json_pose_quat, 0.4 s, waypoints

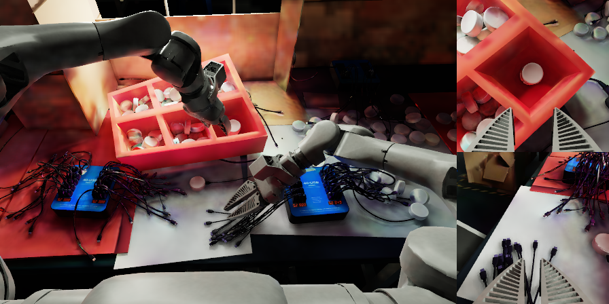R 392 -33 43, -22 73 -65, 96 28 0, 21. L 597 -2 177, 35 -19 -92, -52 -86 -2, 56. Camera -34 -32 801, 65 0 -76, -2 -100 -2
{"right": {"position": [0.392, -0.033, 0.043], "rotation": [0.337, -0.543, -0.727, -0.251], "gripper": 0.021}, "left": {"position": [0.597, -0.002, 0.177], "rotation": [0.044, 0.942, -0.265, 0.200], "gripper": 0.056}}

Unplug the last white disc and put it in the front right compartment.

{"right": {"position": [0.455, -0.012, 0.043], "rotation": [0.335, -0.578, -0.689, -0.282], "gripper": 0.022}, "left": {"position": [0.523, 0.046, 0.149], "rotation": [0.048, 0.899, -0.415, 0.133], "gripper": 0.058}}
